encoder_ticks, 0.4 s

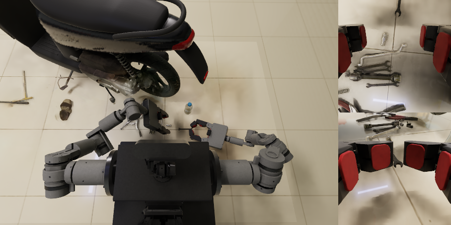R joints 135 -52 -50 43 -126 -70 12, 354 -189 65, 36 86 -36, 93 -37 4, 2. L joints -112 -97 148 -95 -27 88 18, 364 -10 150, 0 -44 -90, -100 -5 2, 106. Camera -28 -15 1425, 36 -1 -93, 0 -100 1
3580,1456,1476,2542,615,1251,2179,2,771,949,3736,964,1735,3049,2257,106

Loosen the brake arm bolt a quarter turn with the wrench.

3580,1455,1475,2542,614,1250,2180,0,774,930,3750,1021,1738,3000,2301,106
